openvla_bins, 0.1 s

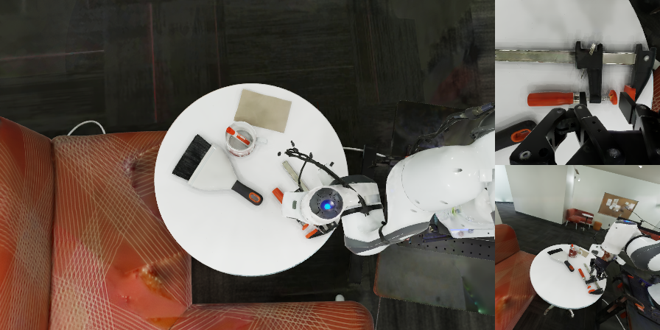R 177 136 1334, 1 15 99, 60 79 -13, 46. Camera 1422, -1 -16 -99

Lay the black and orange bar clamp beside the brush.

128 128 130 128 128 128 134
